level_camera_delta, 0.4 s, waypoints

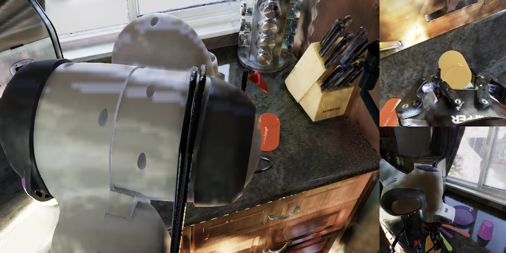R 11 797 614, 0 100 -1, -100 0 5, 63. Camera 860, 0 72 69, 100 0 0

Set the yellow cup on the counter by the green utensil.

R498499499501501500460
